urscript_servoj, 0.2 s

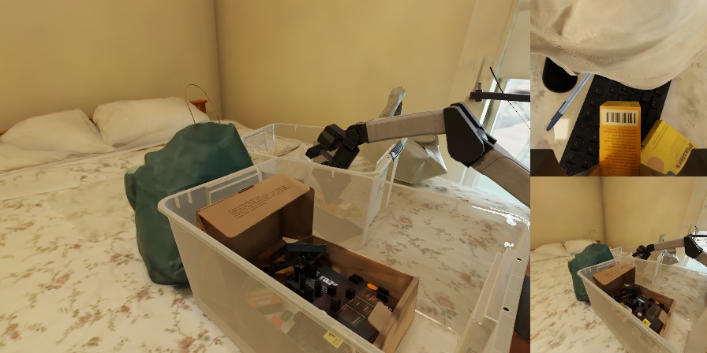R joints 6 150 132 -46 2 2, 564 52 -8, 43 0 -90, 5 -100 2, 42. Camera 107 766 449, 67 -61 -42, -67 -74 0
servoj([0.1013, 2.6248, 2.3002, -0.8015, 0.0403, 0.0354])
rq_move(112)

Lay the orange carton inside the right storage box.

servoj([0.0904, 2.6545, 2.2769, -0.8074, 0.0116, 0.0362])
rq_move(127)
